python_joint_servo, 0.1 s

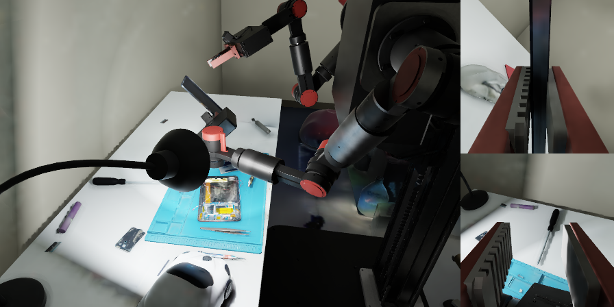R joints 129 -106 -95 -125 14 103 -2, 419 -89 344, 75 50 -42, 48 -86 -17, 26. L joints -103 -122 107 -63 -64 50 48, 438 -175 133, 20 -98 -4, -70 -18 70, 7. Camera 214 792 608, 15 -83 -53, -98 -18 0
right.servo_j([2.247, -1.848, -1.660, -2.173, 0.244, 1.798, -0.043])
right.gripper.move(0.026)
left.servo_j([-1.799, -2.137, 1.866, -1.094, -1.109, 0.881, 0.834])
left.gripper.move(0.007)

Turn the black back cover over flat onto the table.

left.servo_j([-1.803, -2.136, 1.872, -1.094, -1.101, 0.883, 0.853])
left.gripper.move(0.000)
